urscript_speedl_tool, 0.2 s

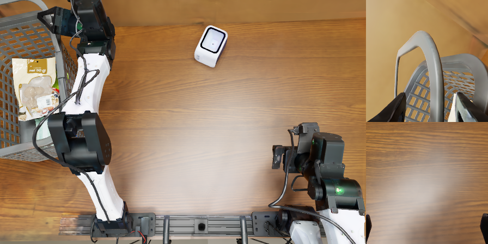R 292 761 176, -1 83 56, 100 0 2, 99. L -391 584 510, -93 7 36, 26 83 50, 43. Camera 904, -3 95 33, 100 3 0

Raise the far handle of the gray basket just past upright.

speedl(in_tool([0.000, 0.000, 0.000, 0.00, 0.00, 0.00]), a=5) # right
rq_move(8) # right
speedl(in_tool([-0.001, -0.002, 0.066, 0.00, 0.00, 0.00]), a=5) # left
rq_move(147) # left
